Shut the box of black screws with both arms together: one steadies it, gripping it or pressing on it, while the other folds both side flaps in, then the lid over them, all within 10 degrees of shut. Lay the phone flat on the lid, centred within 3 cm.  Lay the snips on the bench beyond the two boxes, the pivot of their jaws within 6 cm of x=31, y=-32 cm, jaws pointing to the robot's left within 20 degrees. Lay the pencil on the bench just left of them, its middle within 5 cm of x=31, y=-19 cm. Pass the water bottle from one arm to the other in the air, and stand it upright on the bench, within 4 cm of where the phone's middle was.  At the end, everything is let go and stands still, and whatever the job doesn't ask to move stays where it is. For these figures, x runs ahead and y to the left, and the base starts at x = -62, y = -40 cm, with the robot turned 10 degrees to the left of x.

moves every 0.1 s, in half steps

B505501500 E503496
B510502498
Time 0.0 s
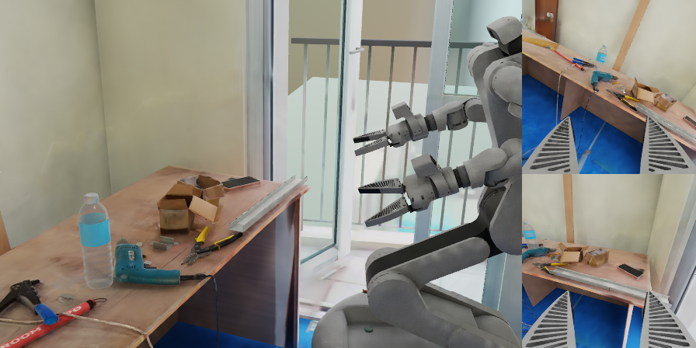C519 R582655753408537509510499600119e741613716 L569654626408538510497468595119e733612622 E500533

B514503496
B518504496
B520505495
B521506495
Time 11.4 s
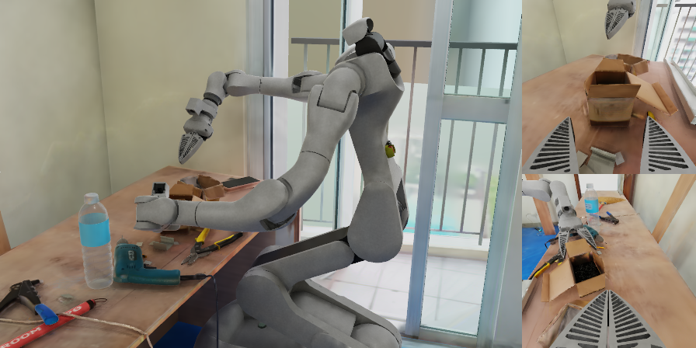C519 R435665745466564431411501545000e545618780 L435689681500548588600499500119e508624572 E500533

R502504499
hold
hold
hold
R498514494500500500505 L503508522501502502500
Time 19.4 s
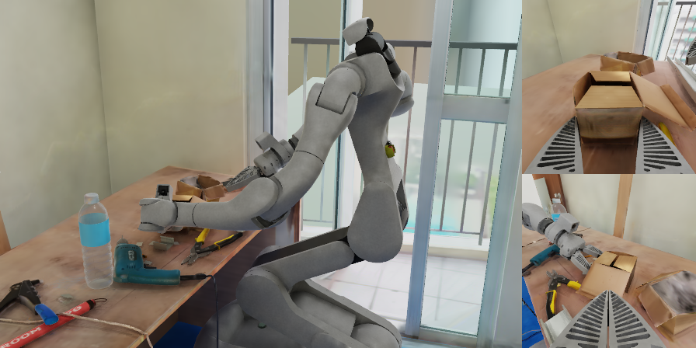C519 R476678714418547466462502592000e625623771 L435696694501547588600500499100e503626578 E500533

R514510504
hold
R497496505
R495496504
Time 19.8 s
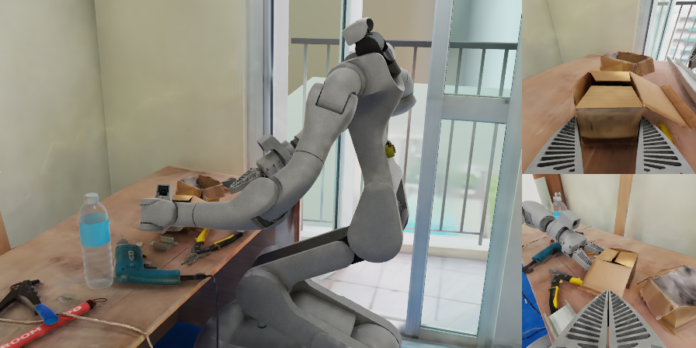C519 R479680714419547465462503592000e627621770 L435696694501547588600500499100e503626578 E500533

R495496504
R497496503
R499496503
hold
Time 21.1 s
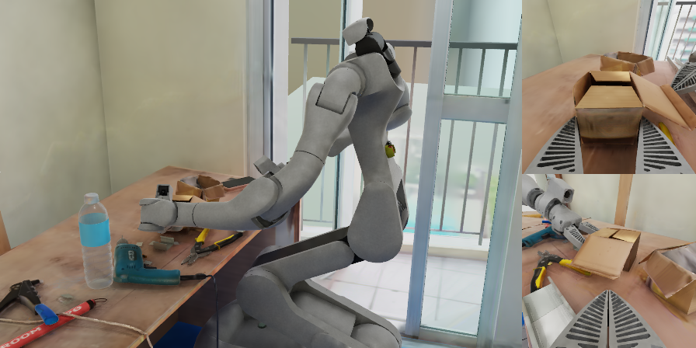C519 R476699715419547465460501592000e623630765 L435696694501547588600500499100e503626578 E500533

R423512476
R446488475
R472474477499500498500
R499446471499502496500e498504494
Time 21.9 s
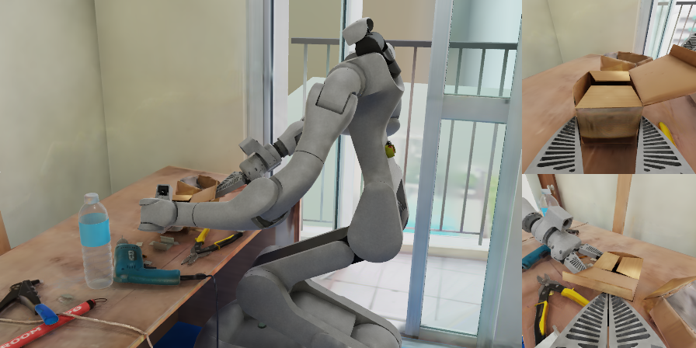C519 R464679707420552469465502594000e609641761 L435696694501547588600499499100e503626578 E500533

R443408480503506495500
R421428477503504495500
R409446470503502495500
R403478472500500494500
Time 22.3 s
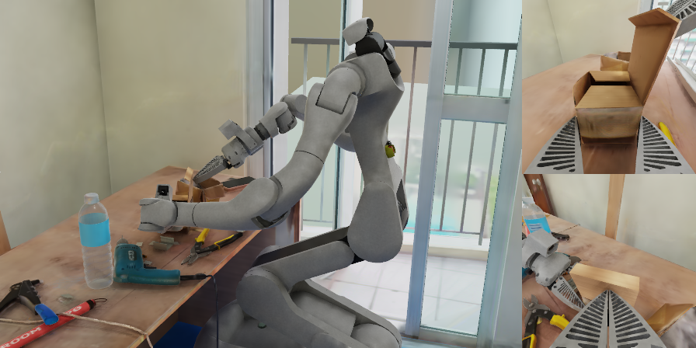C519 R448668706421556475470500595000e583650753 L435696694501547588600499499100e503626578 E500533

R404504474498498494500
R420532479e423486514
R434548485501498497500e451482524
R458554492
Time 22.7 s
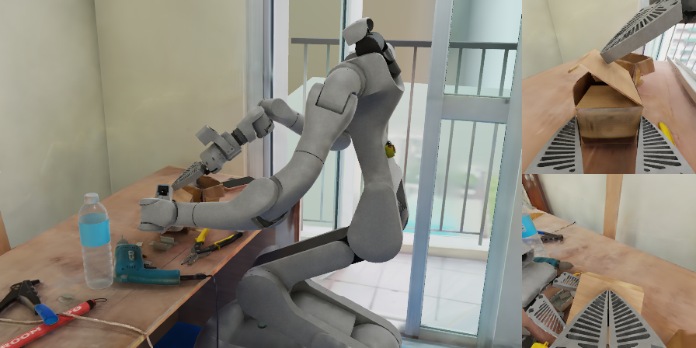C519 R433674704423558475470502595000e569649753 L435696694501547588600499499100e503626578 E500533

R477552493
R493542490
R503532489
R506520486
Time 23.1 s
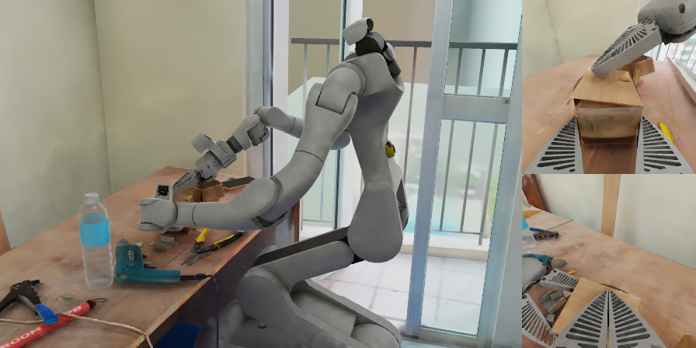C519 R430680705422558475470501595000e569649754 L435696694501547588600499499100e503626578 E500533

R508514485
R510512484
R510512484
R510512484
R510512484
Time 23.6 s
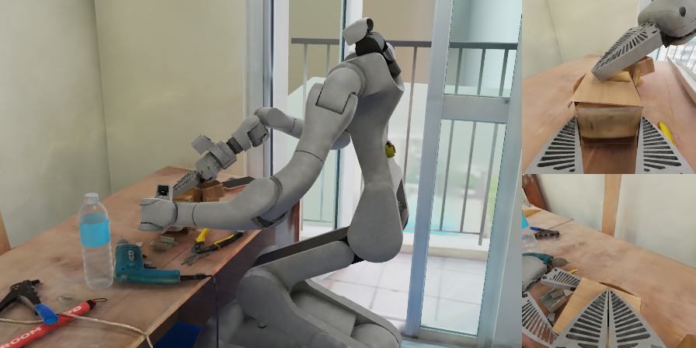C519 R430681704423558475470501595000e569649754 L435696694501547588600499499100e503626578 E500533

R505508490
R504506492
R503502495
hold
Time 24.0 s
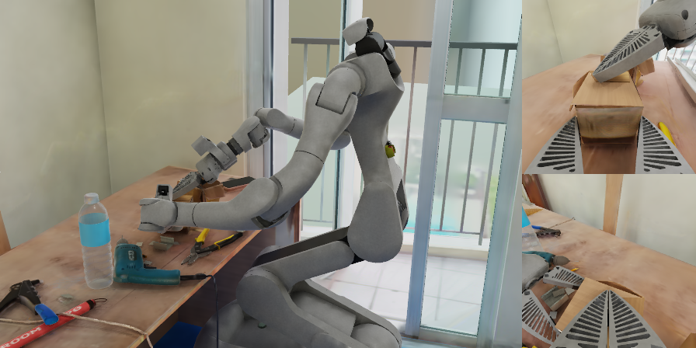C519 R431682704423559474469501595000e569649754 L435696694501547588600499499100e503626578 E500533

hold
R511476513 L500500500500500500520
R521450527 L500500500500500500520
R529434564503500497514 L497500499500498500513
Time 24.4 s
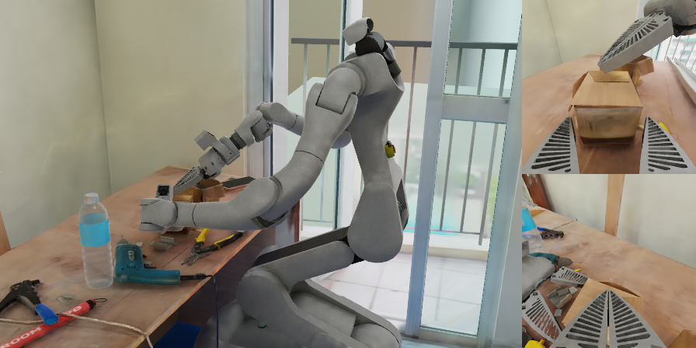C519 R435676706424559473468502595002e569647757 L436696694501547588600499499117e503626578 E500533

R539438578505498494508
R548458600509494489519 L494488475
R558480612513488481514e503426608 L493474450e504468465
R562486629516488478527e509398627 L500468427498498501500e515458447
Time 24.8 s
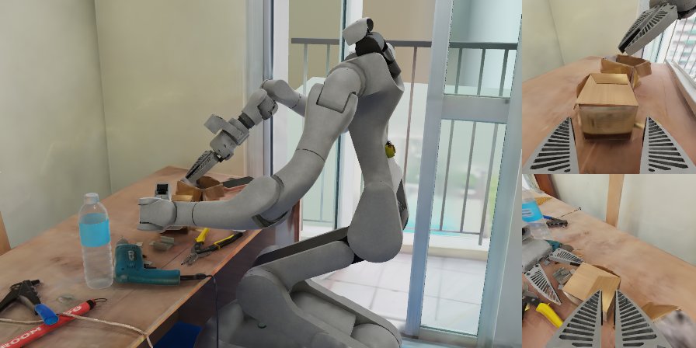C519 R447671722434569470460502592025e570637771 L435692688501546589600499500118e505622573 E500533

R555482648519490479520 L498464413498494501500
R557482648519488479529 L506458398500482500500
R558480645517488480521 L515460386500474500500
R555476648519490479529e537370572 L527472380497472499500
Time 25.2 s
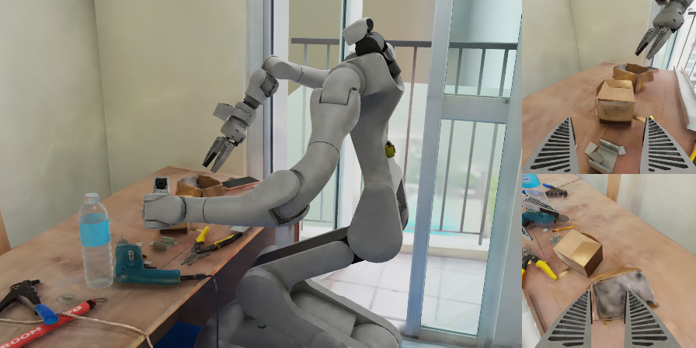C519 R461670747450582471451501587061e575616790 L432678668486543589599502515118e516612559 E500533

R560482643519488479520e531382553 L535476378499472496500
R557480641517488480529 L538480383498472494500
R561482634517486480521 L541486384500472494500
R552488626515488483524 L539488385502470493500e620478462
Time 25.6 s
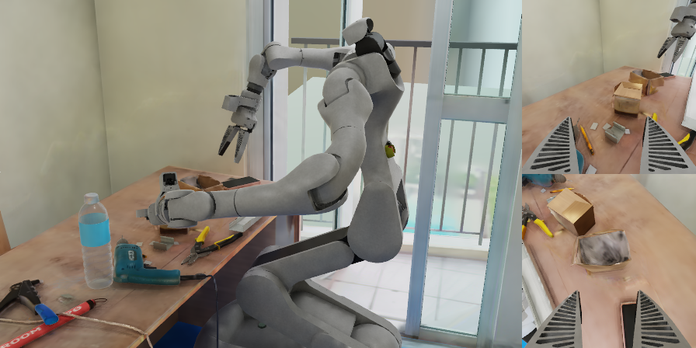C519 R476670773468592476442501581096e581598797 L434666645467541585593503535118e536598547 E500533

R544496620512490486516 L530488383502468493500
R534524600508494491512 L506484381503464495500
R526544588505496496506 L487482380503462497500
R525568574e521520493 L464478386506462498500
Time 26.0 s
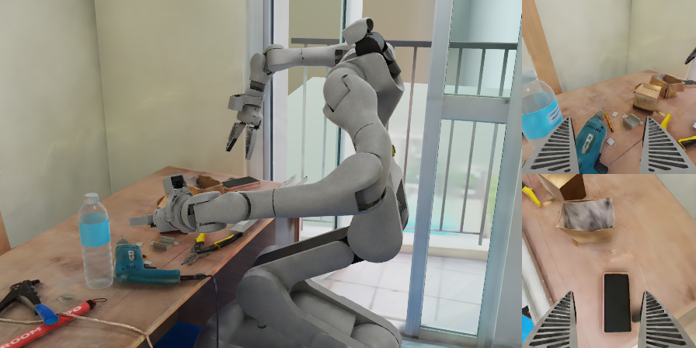C519 R483676793475595480438500578110e584596797 L432660621447539575582501557118e556597544 E500533

R525580566e516530491 L450474390506462500500
R516562545 L443476399504464501500
R508542533 L445480406504466501500
R494514521 L451486432503474501500e513522507
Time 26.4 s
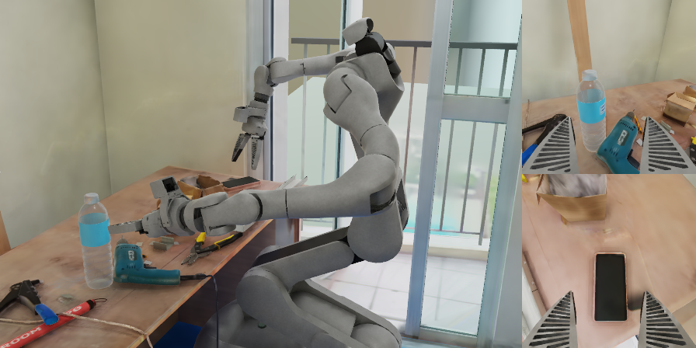C519 R486688802476595479438501578111e586600796 L421655602430536562566499575118e562599544 E500533

R494502508 L455490451503482501500e502522506
R496498501 L458496480501488502500
R496498501 L463506501501494502500
R494498502e499514496 L477504507
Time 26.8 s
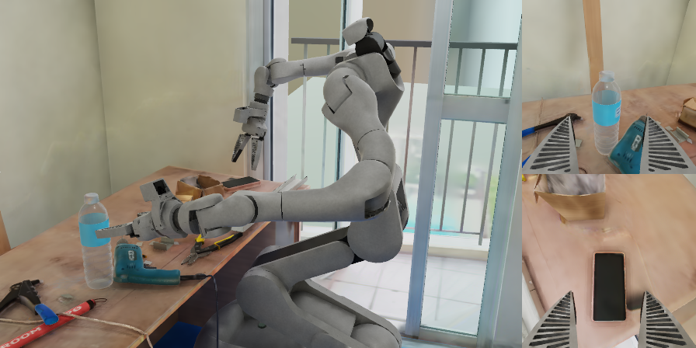C519 R486688802476595480438501578111e586600796 L414655599426535558561499579118e560602545 E500533

R494498502e499514496 L487496500
R497498499 L495496497
R497494503 L497498497
R494492502 L497498497
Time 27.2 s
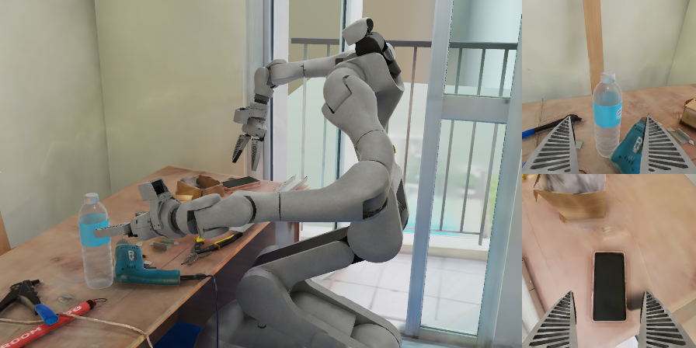C519 R486689802476595480438501578111e586601795 L413655599426535558561499579118e559602545 E500533

R496494501 L497498497
R496494501 L497498499
hold
hold
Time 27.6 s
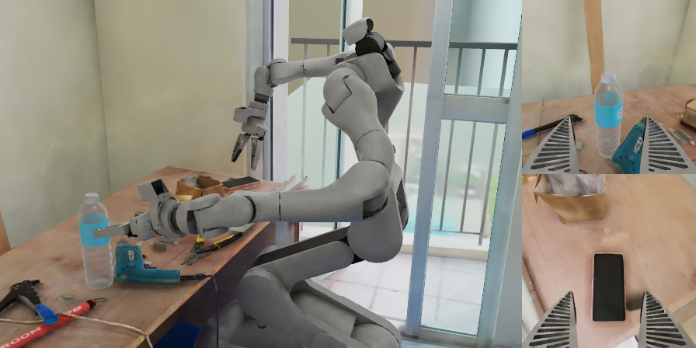C519 R486688802475595479438501578111e586602795 L413655599426535557561499579118e558602545 E500533

hold
hold
R495518497 L480508515
R489538493 L459518530
R487554485 L442520541
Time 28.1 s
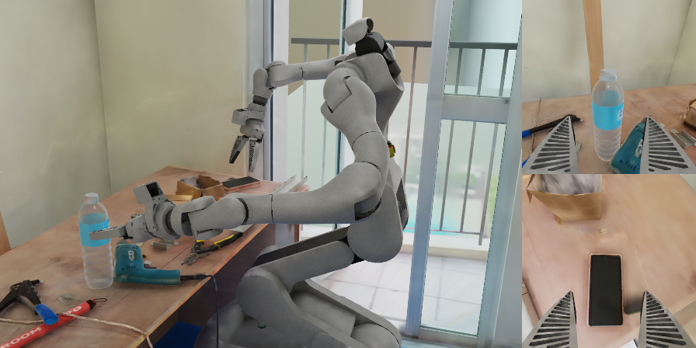C519 R484691802474595480438499578111e585605795 L408659603426535557561498579118e553604546 E500533

R491566480 L433518546
R493556483 L437510541
R495544485e489538485 L443504533
R496536489e491534486 L457502524
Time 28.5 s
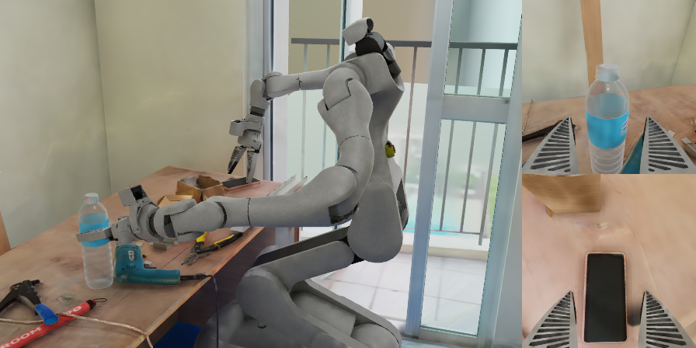C519 R482700801475595481438500578111e582611793 L399663611426535557561499579118e542606547 E500533

R497530484 L466498519
R497522490 L477500514
R498516494 L484500509
R501512497500500500495 L490500503500498500495
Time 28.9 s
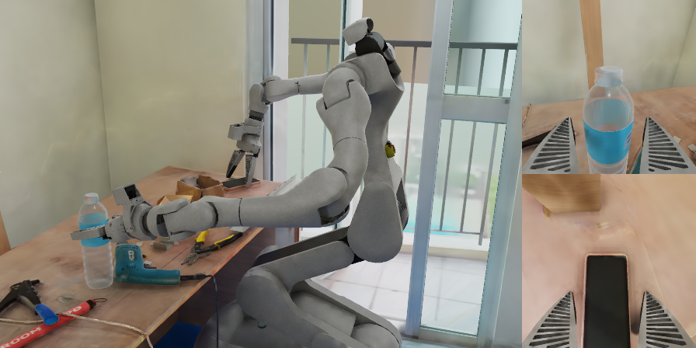C519 R481703799474595480438500579110e581614791 L394664614425534557561499580118e538608549 E500533

R503510497500500500495 L496500499500500500495
R505508496499500498490 L501502502500500500490
R503504495497498499490 L503502501499500498490
R503504495497498499490 L503502501499500498490
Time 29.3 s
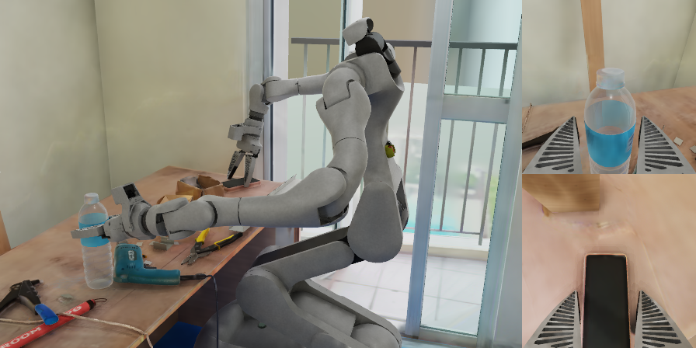C519 R480704799474594479438500579095e581614791 L393663614425535557560499580103e537608549 E500533

R503506495500498500490 L503504501500500500490
R506508494499500498490 L503502501500500500490
R505506496499500498490 L502502499500500500490
R506506498499500498490 L500502500500500500490
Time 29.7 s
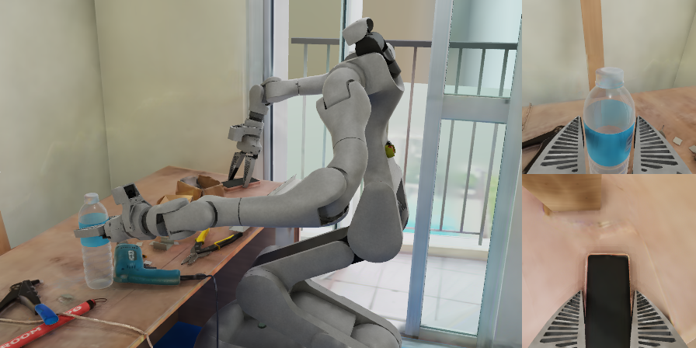C519 R481704799475595479438501578079e581615791 L393663614425534557560499580087e537608549 E500533

R502500499500500500490 L500500500500500500490
R500500500500500500490 L500500500500500500490
R500500500500500500495 L500500500500500500490
R500500500500500500495 L500500500500500500490
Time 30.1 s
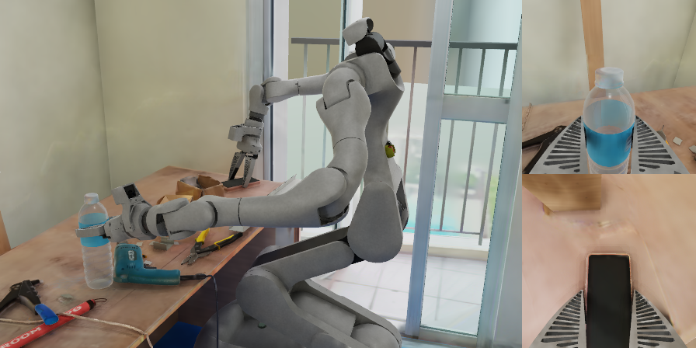C519 R481704799475595479438501578077e581614791 L393663614425534557560499580080e538608549 E500533

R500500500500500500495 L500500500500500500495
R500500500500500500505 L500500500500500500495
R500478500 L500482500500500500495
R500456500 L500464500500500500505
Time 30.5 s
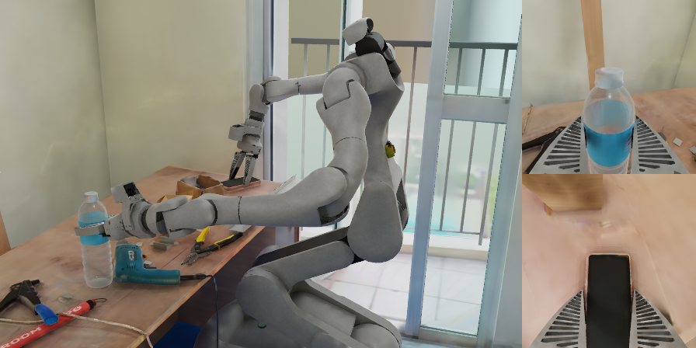C519 R482703798476595479438501578077e581613791 L393661614425534557560499580080e538607548 E500533

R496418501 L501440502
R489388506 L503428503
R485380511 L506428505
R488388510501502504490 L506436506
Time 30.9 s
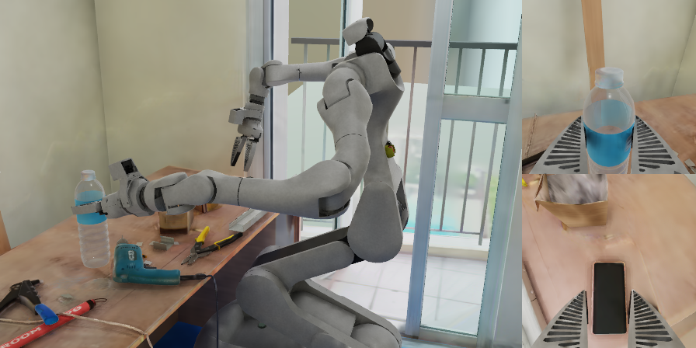C519 R483686798477595479438502578068e582606794 L393646613425534557560499580080e540602547 E500533

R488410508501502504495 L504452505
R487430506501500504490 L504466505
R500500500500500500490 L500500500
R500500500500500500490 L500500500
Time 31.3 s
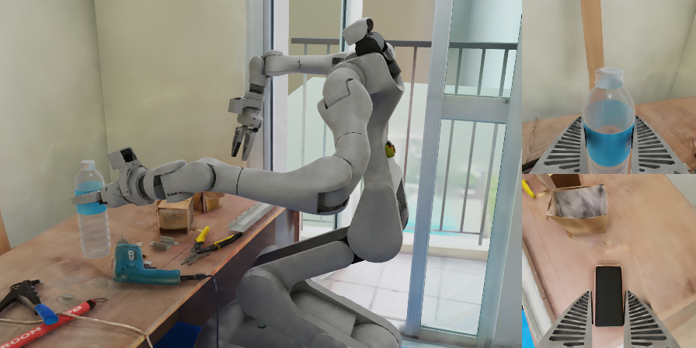C519 R482678798477595479438502578053e581603795 L393641614425534557560499580080e540600546 E500533

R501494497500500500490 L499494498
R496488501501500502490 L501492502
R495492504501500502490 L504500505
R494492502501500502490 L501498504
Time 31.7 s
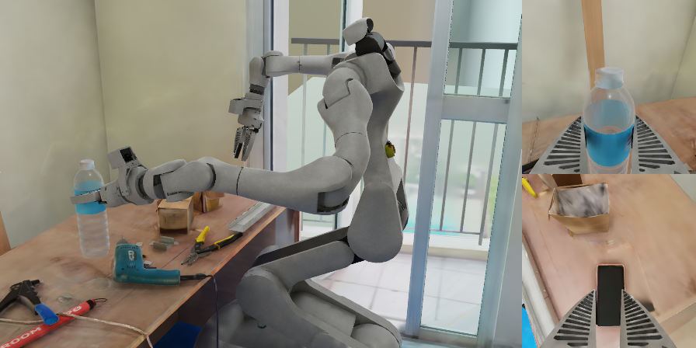C519 R483679797478595478438503578035e581603795 L393640613425534556560499580080e540600546 E500533

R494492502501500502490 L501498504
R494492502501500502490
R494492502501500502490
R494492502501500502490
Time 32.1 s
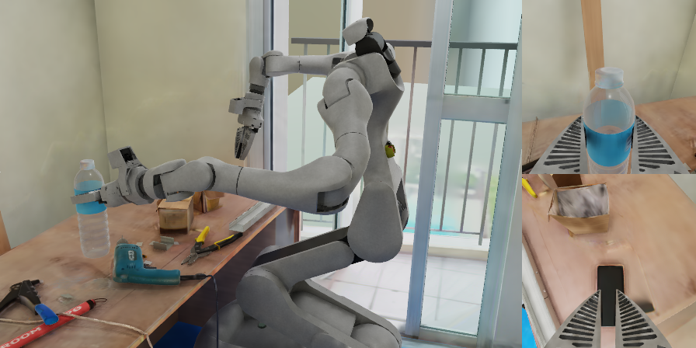C519 R483679797477595478438503578020e581603795 L393640614425535557560499580080e540600546 E500533

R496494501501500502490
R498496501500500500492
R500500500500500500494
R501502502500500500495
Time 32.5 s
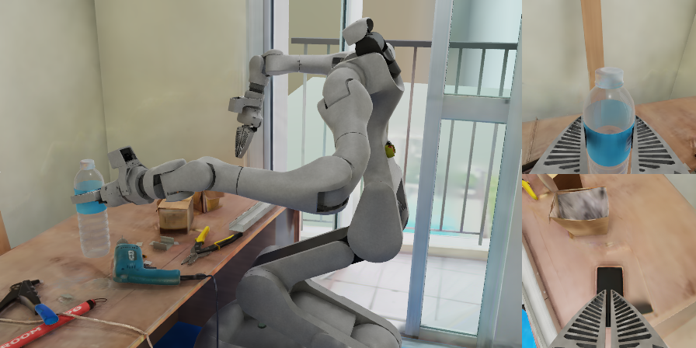C519 R482677797477595478438503578002e581603795 L393640614425534557560499580080e540600546 E500533

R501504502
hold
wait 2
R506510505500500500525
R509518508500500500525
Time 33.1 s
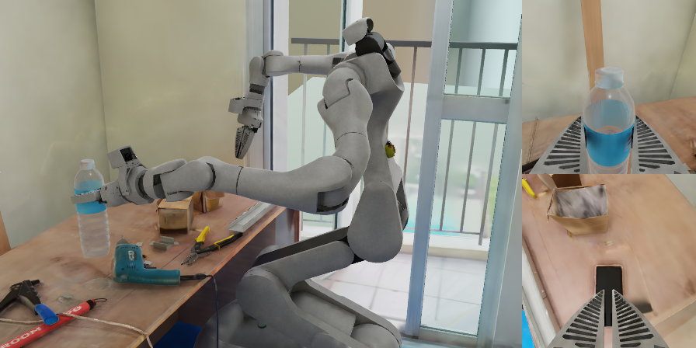C519 R483679798477595478438503578015e582603795 L393640614425534557560499580080e540600546 E500533

R514528512501500502540
R513530515501500504540
R517532515501500502540
R515526514501500502540
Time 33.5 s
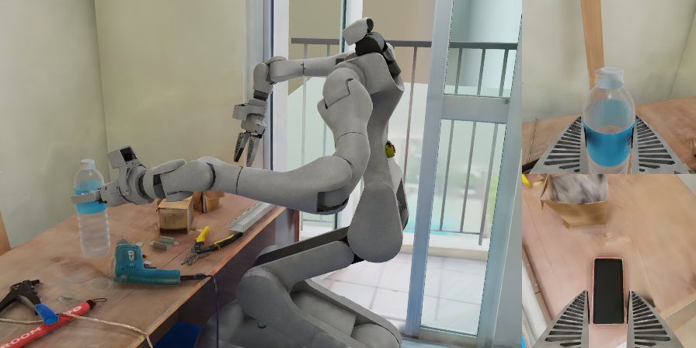C519 R486685801475595479437501578073e586603795 L393640614425534557560499580080e540600546 E500533

R510518512501500502540
R507514508500500500531e506514494
R501504504500502500516e503516495
R501504497500502500506
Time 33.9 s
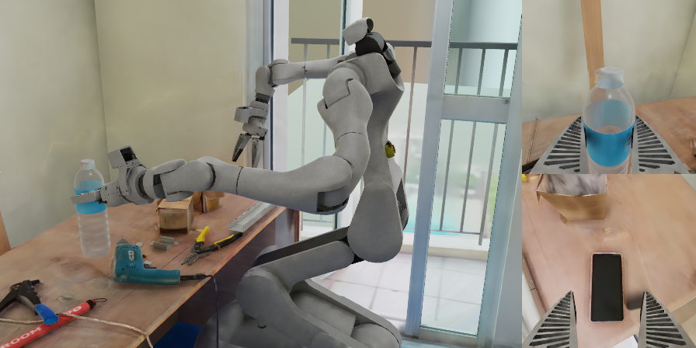C519 R487688802475595479437501578110e587604795 L393640614425534557560499580080e540600546 E500533

hold
R499496503
R497496503
R496496501
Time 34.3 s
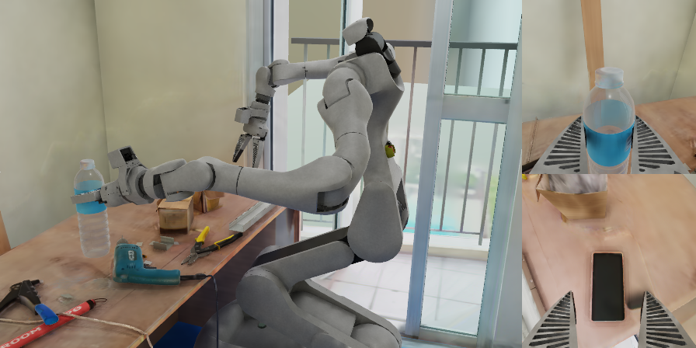C519 R487688802475595480437500578111e587604795 L393640614425534557560499580080e540600546 E500533

R498496501
R496496501
hold
hold
R495526491498498501500
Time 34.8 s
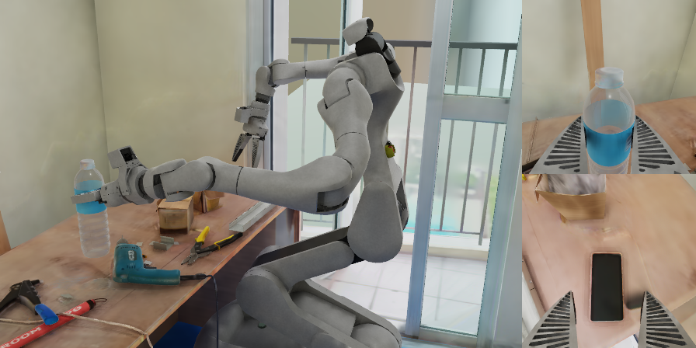C519 R486688802474594480438500578111e587605794 L393640614425534557560499580080e540600546 E500533

R491552484
R491572480
R491572478497498497500
R490558482e482546483
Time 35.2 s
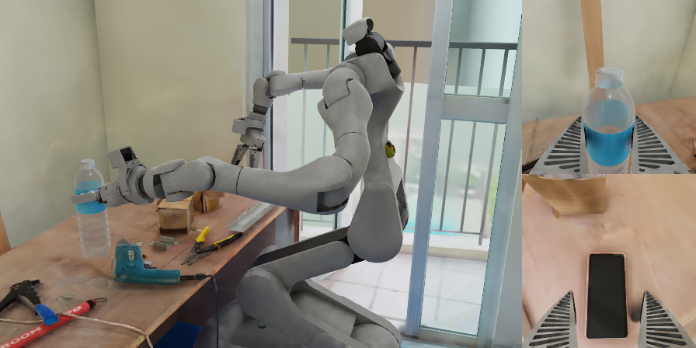C519 R484699800474594479437501578111e585612792 L393640614425534557560499580080e540600546 E500533

R491542484
R496532487
R499528490
R504522492501498497493
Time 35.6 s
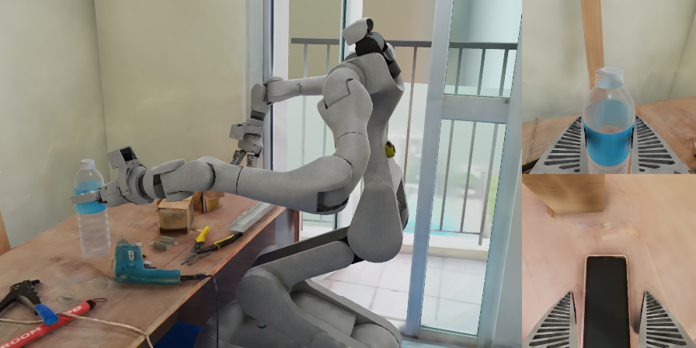C519 R482703798474594478437501578111e582616790 L393640614425534557560499580080e540600546 E500533

R507514496501498497493
R508512498501500497486
R508512498501500497486
R510512497501498497486
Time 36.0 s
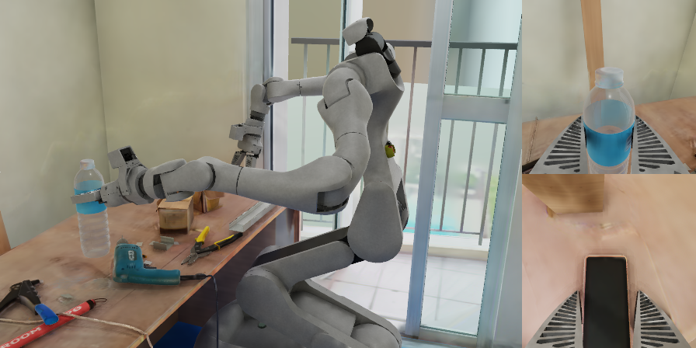C519 R481703798474594478438501578091e582616790 L393640614425534557560499580080e540600546 E500533

R510512497501498497486
R508510498499498498486
R504506501500500500486
R504504501500500500486
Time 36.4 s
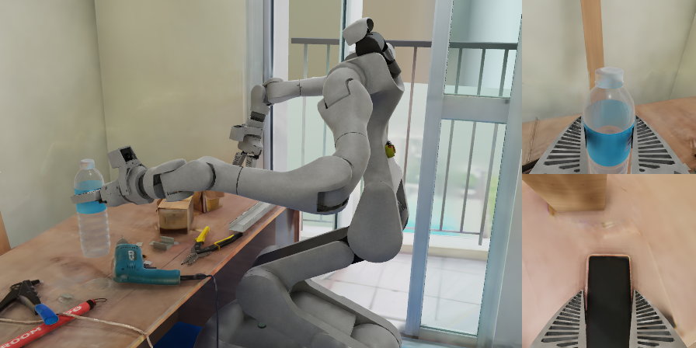C519 R482704798474594478437501577077e582616790 L393640614425534557560499580080e540600546 E500533

R504504499500500500493
R504504499499500498493
R504482501499502498493
R504460501
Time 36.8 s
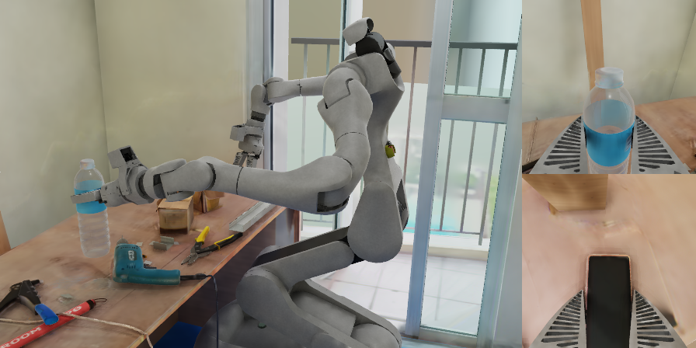C519 R483704797475594478437501578077e583616790 L393640614425534557560499580080e540600546 E500533

R498420501
R489386506
R488382508
R492392507
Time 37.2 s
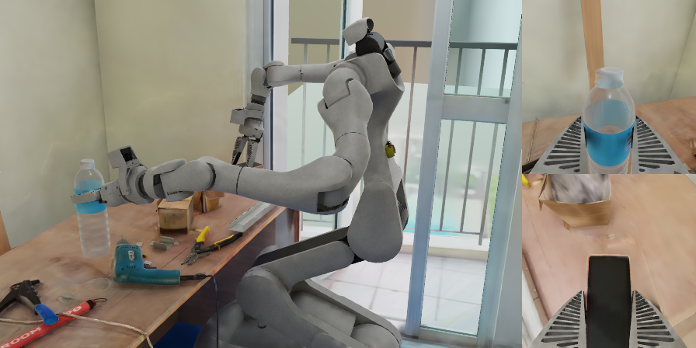C519 R484688797477595478437503578077e583608793 L393640614425534557560499580080e540600546 E500533

R491414505
R489432506
R490456501
R490474503
